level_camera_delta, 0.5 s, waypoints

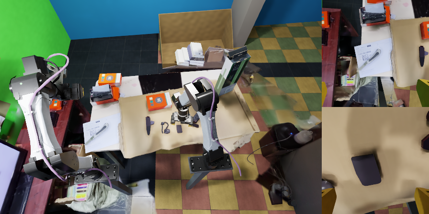R 110 1059 488, 2 100 -8, 99 -4 -14, 80. L -405 624 431, -7 88 48, 99 2 11, 93. Camera 1136, -2 86 50, 100 2 0

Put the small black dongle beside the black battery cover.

R578489516507510503501 L500500500
